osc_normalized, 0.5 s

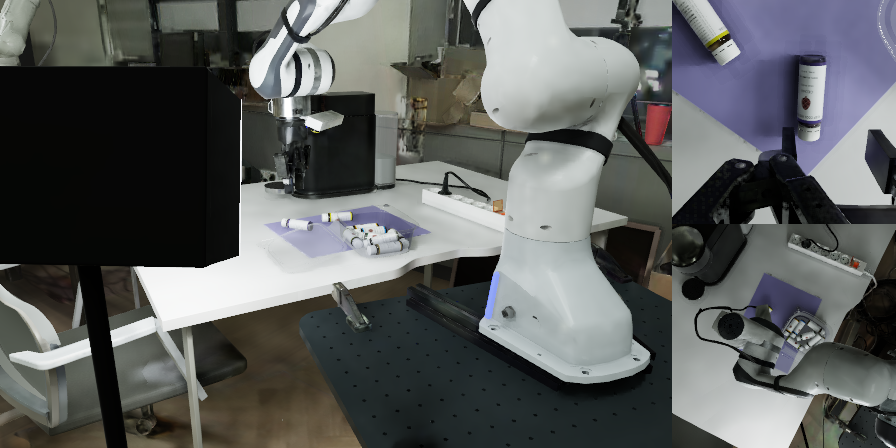R 657 168 109, -1 -1 -100, -73 69 0, 48. Camera -562 512 444, 89 -33 -32, -35 -94 0

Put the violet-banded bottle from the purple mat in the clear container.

[-0.022, -0.030, -0.348, -0.003, 0.002, -0.004, -0.10]
